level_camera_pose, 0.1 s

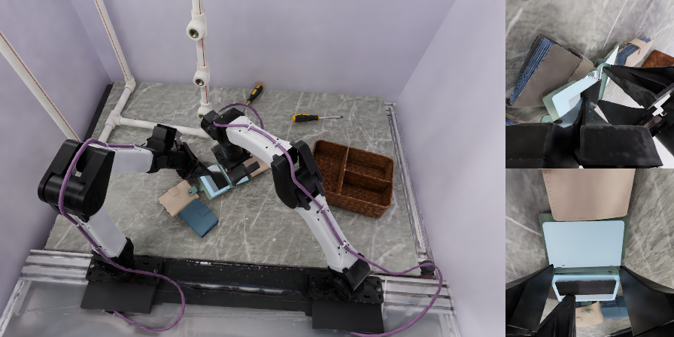R -60 870 519, 13 98 13, 52 4 -86, 88. L -131 861 514, 58 72 37, 61 -69 39, 0. Camera 910, 2 85 52, 100 -2 0
R485718380513598513552504414088 L467715378558572537561431539000

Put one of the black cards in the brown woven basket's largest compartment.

R482716378511599513552505415088 L466717377556575535563434541000
